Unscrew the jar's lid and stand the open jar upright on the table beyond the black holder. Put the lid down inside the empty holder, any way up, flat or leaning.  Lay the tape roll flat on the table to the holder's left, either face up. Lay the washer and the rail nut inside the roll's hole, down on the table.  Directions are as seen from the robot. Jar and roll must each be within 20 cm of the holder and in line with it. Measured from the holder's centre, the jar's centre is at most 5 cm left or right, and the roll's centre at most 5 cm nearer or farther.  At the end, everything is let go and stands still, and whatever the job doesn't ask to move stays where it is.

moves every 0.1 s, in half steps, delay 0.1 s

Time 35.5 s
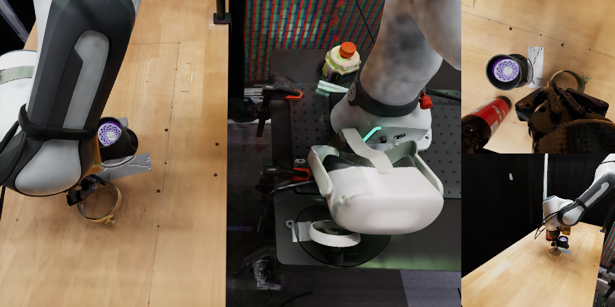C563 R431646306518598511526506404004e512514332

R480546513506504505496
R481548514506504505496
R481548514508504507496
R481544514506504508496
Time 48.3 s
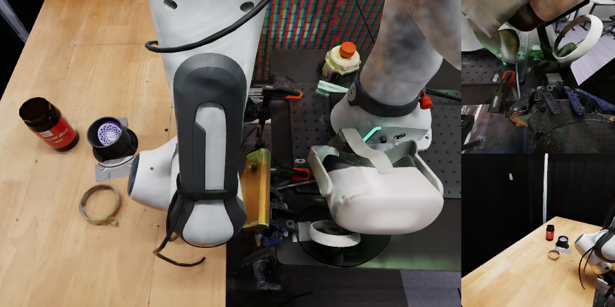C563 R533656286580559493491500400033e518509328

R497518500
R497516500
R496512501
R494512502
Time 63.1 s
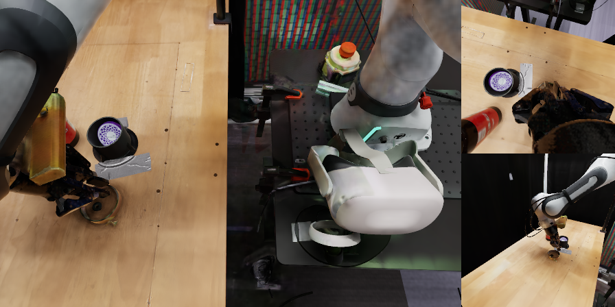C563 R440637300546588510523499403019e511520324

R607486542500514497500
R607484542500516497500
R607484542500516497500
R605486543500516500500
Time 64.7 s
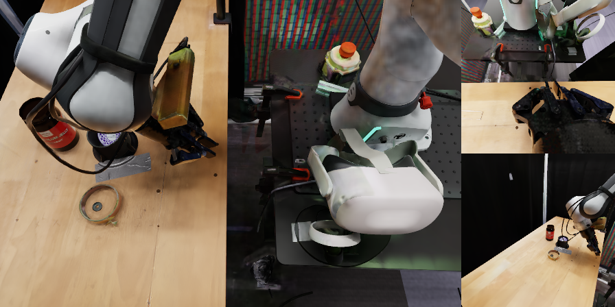C563 R492634319562578497495500400019e534495335

R603504530500514503500
R602506529500512503500
R602510526501512504500
R602512523501510504500
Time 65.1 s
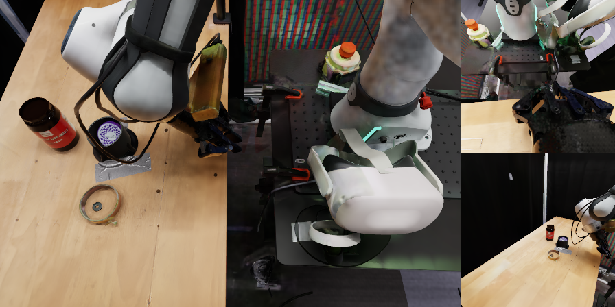C563 R506635322564576493489500401019e539491337

R576508518501508504500
R571508514502506506500
R562508513500506507500
R562510513500506507500
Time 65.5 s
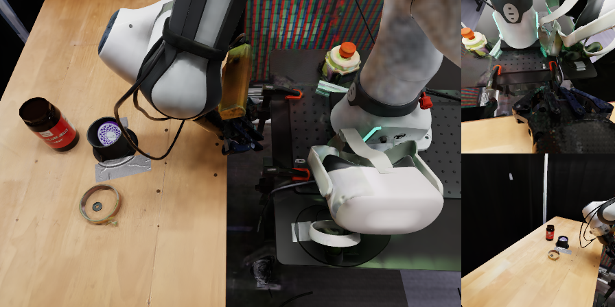C563 R516637324565575491486501401019e543489338

R550506513500506507500
R544506512500504507500
R538504511500504507500
R536504511500504507500
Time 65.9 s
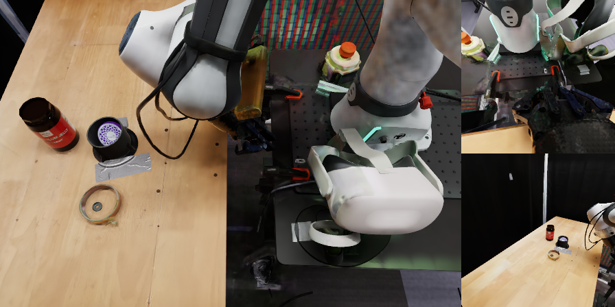C563 R523639325566575490484501401019e545488339

R533504510500504507500
R533504510500504507500
R530504510500504507500
R530504510500504507500
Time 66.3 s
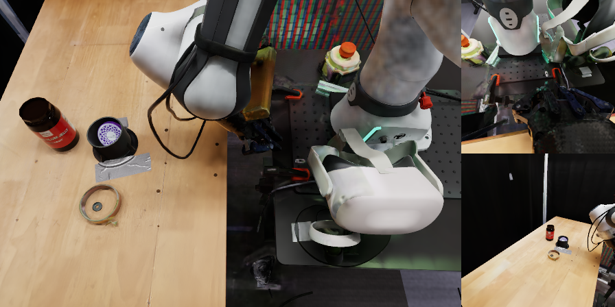C563 R526640325566574490483502401019e545488339

R528504511499504508500
R523502510499502508500
R517500510499502508500
R513498508499502508500
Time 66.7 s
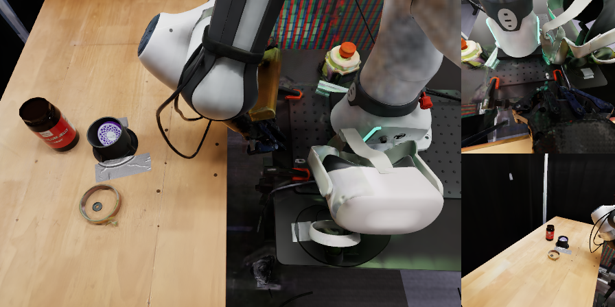C563 R528641325566574489482502402019e546488339

R512498509499502508500
R512498509499500508500
R512498509499500508500
R510498507
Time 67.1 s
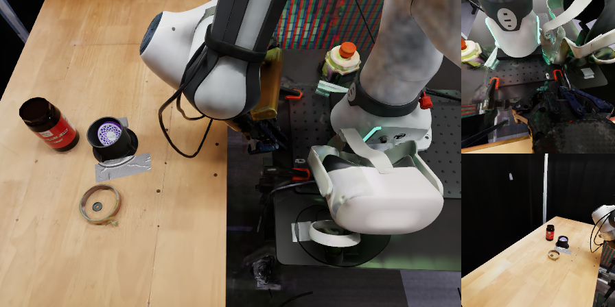C563 R529641326565575489481502402019e547487339

R506496505
R502498503
hold
hold
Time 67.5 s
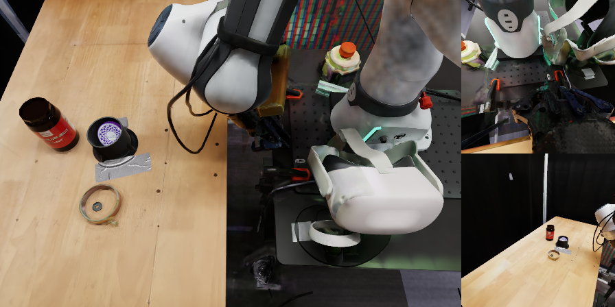C563 R530640326563577488481501402019e550486340

hold
hold
hold
hold
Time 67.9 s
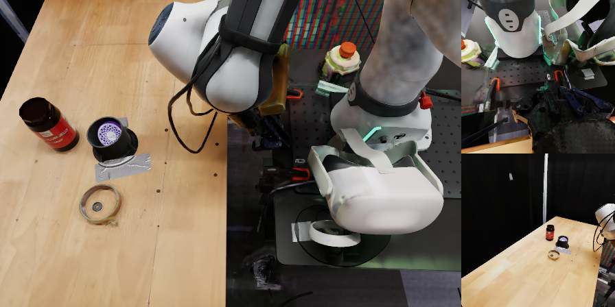C563 R530640326563577488481500402019e550486340

hold
hold
hold
hold
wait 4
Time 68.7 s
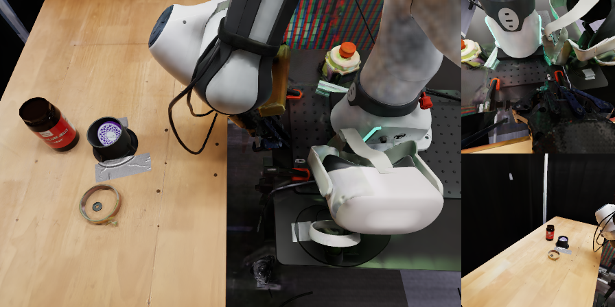C563 R530640326563577488481500402019e550486340

hold
hold
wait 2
R522512493498492504500
R543524488494484509500
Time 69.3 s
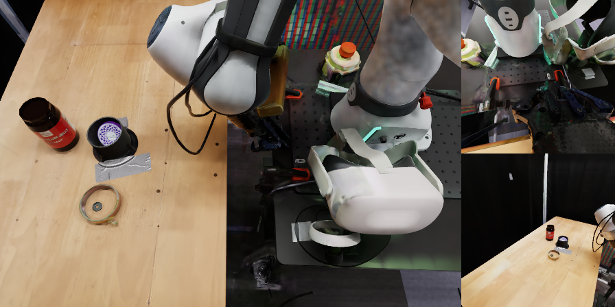C563 R530641326563577489482500402019e549487340

R543526488496486508500
R552530483496488508500
R548530481494490509500
R546530481494492509500
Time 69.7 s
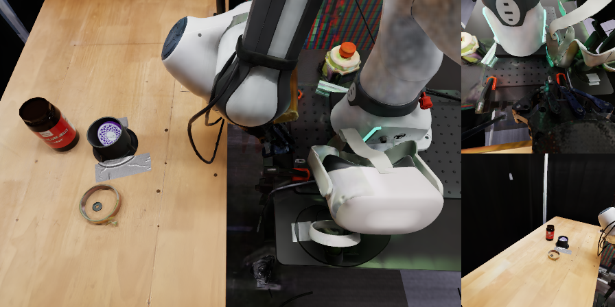C563 R535645325561579492490498401019e549487338

R539524486495494506500
R533522488496496505500
R526520491
R523520490
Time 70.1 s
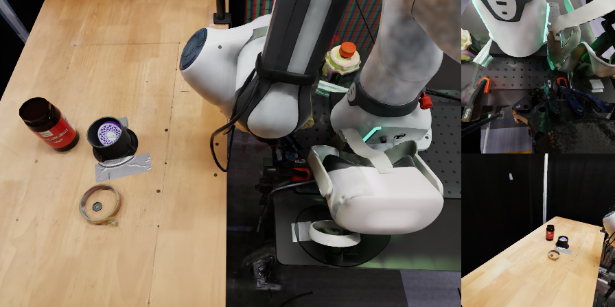C563 R539648323559580493493496400019e549487337

R523520490498498504500
R521516492
R518516494
R515518494
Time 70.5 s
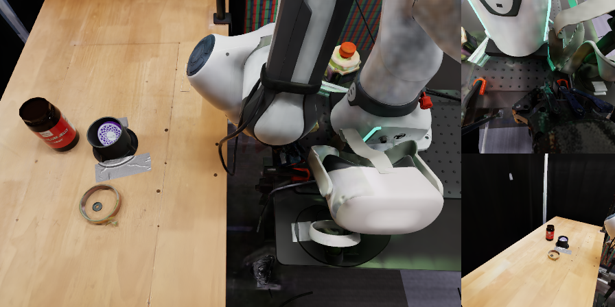C563 R541650323559581493495496400019e547488336

R514516495
R512512496
R511506494
R508502494
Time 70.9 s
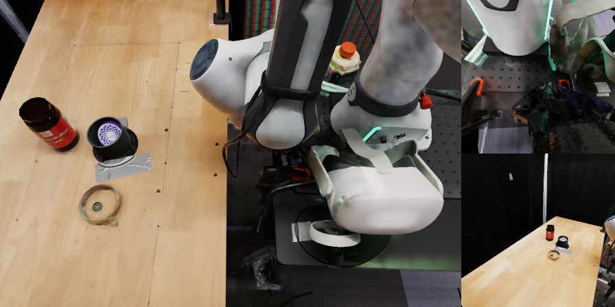C563 R541652323559581494495496400019e545489335

R508502494
R508502494
R508500497
R507500500
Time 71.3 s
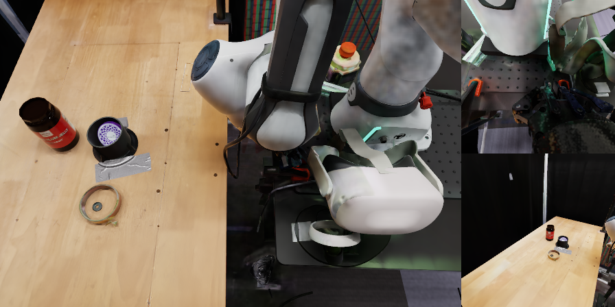C563 R542653322558581493495495400019e545489334

R503498500
R501498502
hold
hold
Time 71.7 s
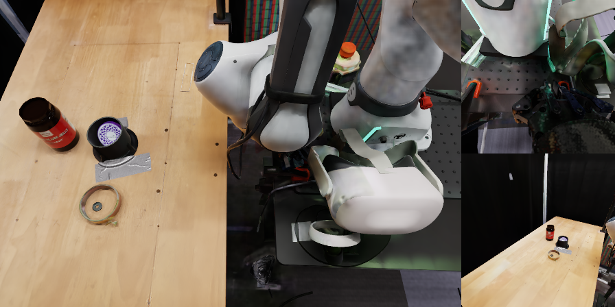C563 R543653322558581493495496400019e545489334

hold
hold
hold
hold
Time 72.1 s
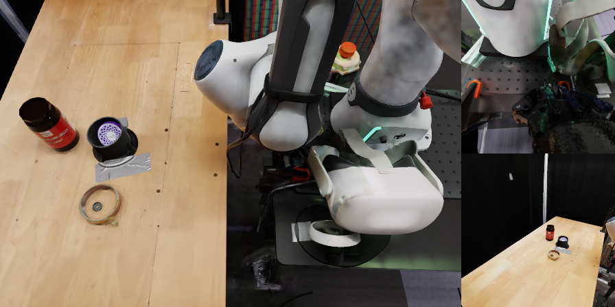C563 R543653322558581493494495400019e545489335

hold
R499500498
R500502497
R500504497
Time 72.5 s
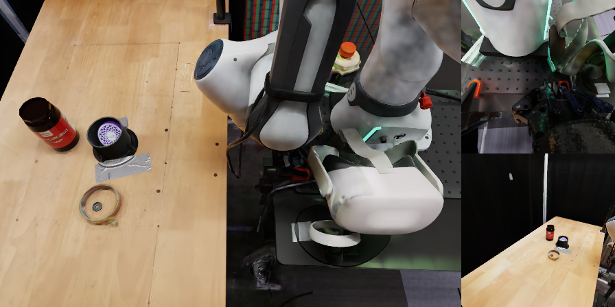C563 R542653322558581493494495400019e545489335

R500506500
R500508500
R500510500
R500510500
R500512500
R501512502
R501514502
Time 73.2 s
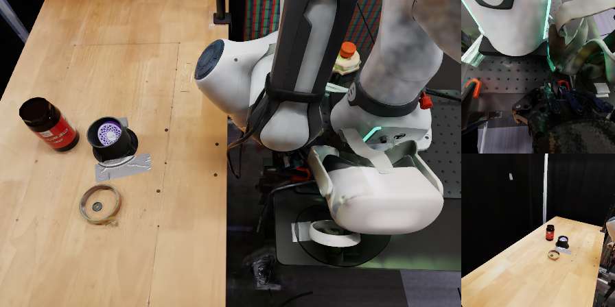C563 R542653322557582493494495400019e545489335

R501516502
R501516502
R503516500
R503516500
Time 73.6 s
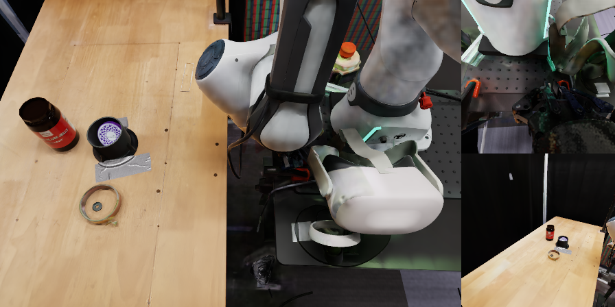C563 R542653322557582492494495400019e545489334

R501516502
R501514502
R500514500
R500512500
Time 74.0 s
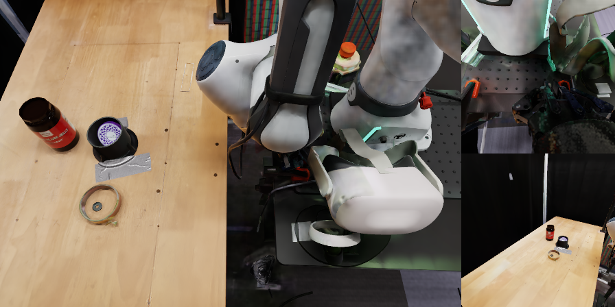C563 R542654322557582493494495400019e544489334

R500512500
R500512500
R497510500
R497510500
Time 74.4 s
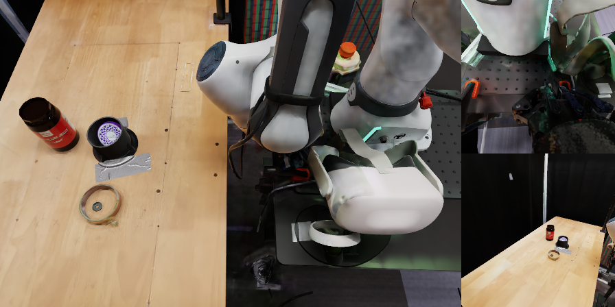C563 R543654322557582493494495400019e544489334

R497508500
R497504500
R497504500
R497504500
R497504500500500497492
R497504500500500497492
R497504500500500497493
R497504500
R497504500
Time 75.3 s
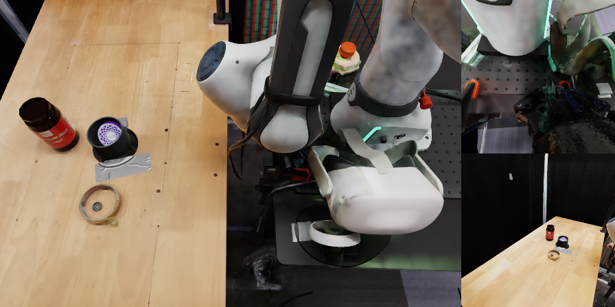C563 R543654322557582493494495400011e544489334

R497504500
R497504500
R497504500
R497504500
R497504500
R497504500
R497502500
R497504500500500497490
R497504500500500497490
R497504500500500497491
R497504500500500497491
R496496498500500497491
R494490499
R493476500
R492462499
R484438502
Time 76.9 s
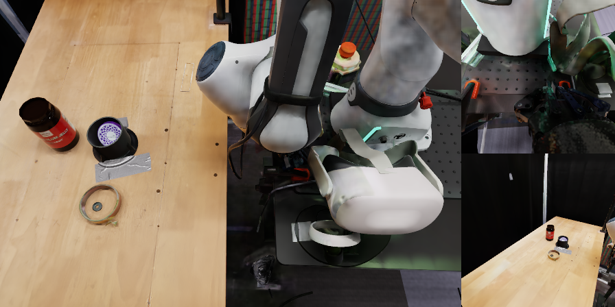C563 R542654322558581492494495400009e544489334

R476414505
R462388509
R452370513
R464396512
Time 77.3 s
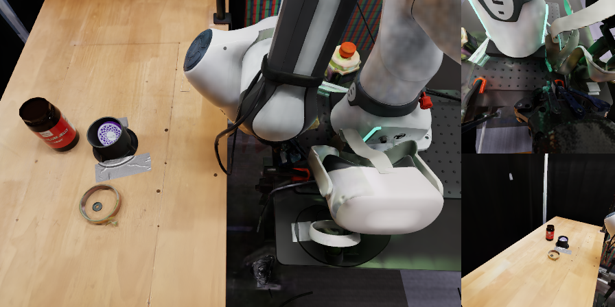C563 R539645321559580492495493400009e552486337

R480426513505502504491
R498458511506502501491
R508476511506502498491
R512484513508502497491
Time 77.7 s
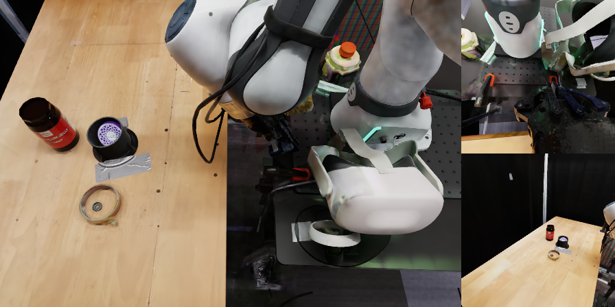C563 R534636321557582490495492400009e562483341

R512486513508502497491
R508486511506502498491
R505488506
R504492502
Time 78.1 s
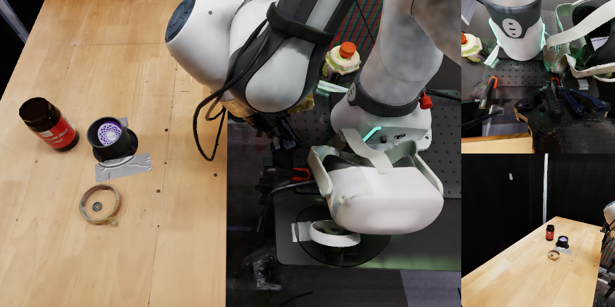C563 R535635323558581492494495400009e564483341

R502496499
hold
hold
hold
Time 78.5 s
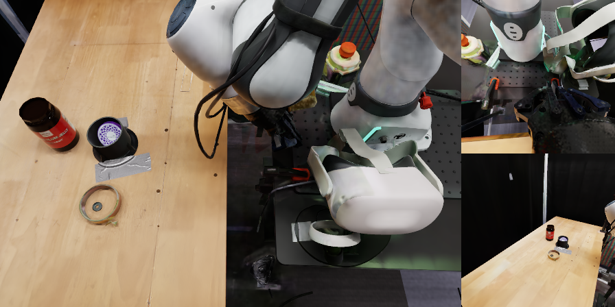C563 R535634323558581492494495400009e566482342

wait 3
R492502499500498500491e493502498
R475500496498494501491e484502495
R448498491498490504491e467506490
R412494483496484505491e446510485
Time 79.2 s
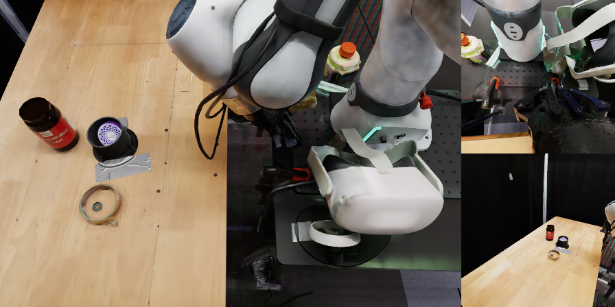C563 R535634323557582493495495400009e565483342

R381494475496478505491e422516476
R355496467495470504491e396524468
R334502462494466502491e376534461
R318508454494462502491e360546453
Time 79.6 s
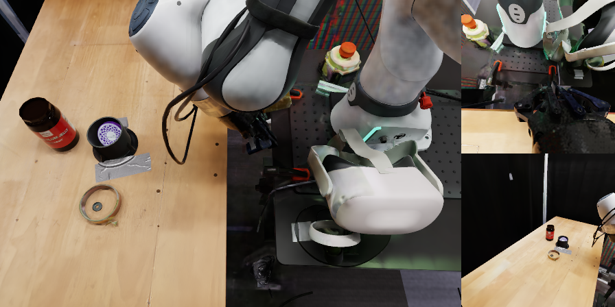C563 R519631321552585498504495400009e560484340

R306516448494458502491e349558449
R298524444496456501491e345570444
R293530441496454501491e344582442
R295536437496454501491e347594440
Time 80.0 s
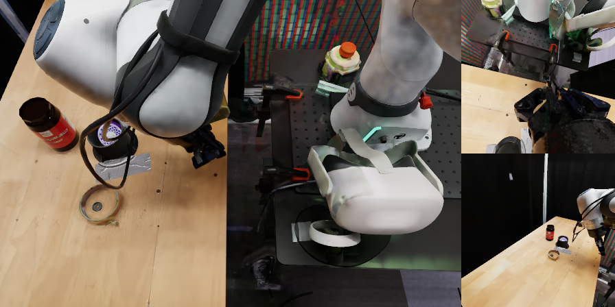C563 R492629314547588506522495403009e545489335

R299542433498454501491e354604439
R310546430498456501491e365612441
R321550429498456501491e375616444
R336552428498460501491e388620447
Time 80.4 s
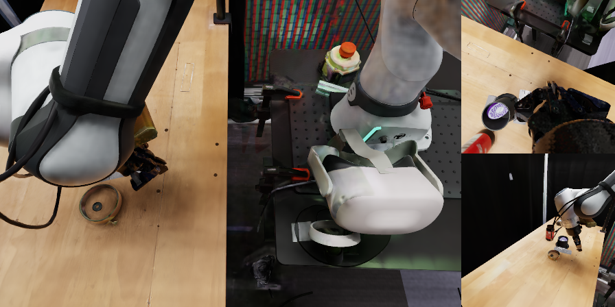C563 R464631307540590516542498409009e529499327

R352552433500462500491e400620450
R370550437499466498491e412616456
R390548443499470498491e426610461
R407546450498474497491e438598467
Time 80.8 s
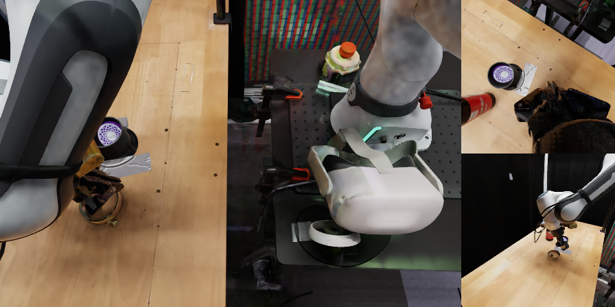C563 R444634299533591524556502417009e518511321

R429542459498478497491e449584476
R450536467496482495491e460568483
R469532476496486495491e472550489
R483526480495490494491
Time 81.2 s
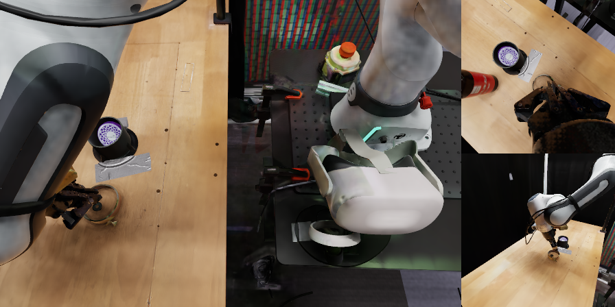C563 R434637295530591528562504422009e513520317

R491524484494492495491
R495522484494492495491
R496522485494492495491
R498524487495494494491
